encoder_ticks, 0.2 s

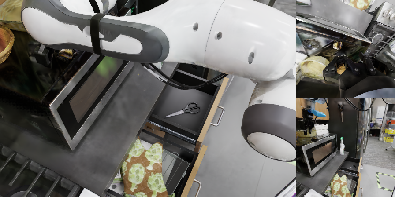R joints 29 31 -8 -66 10 111 -22, 706 323 387, 19 17 -97, -66 75 0, 52. Camera 144 437 964, 44 -34 -83, -61 -79 0
2376,2396,1951,1296,2167,3314,1795,52

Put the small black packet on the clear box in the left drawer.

2376,2390,1950,1284,2168,3320,1798,53
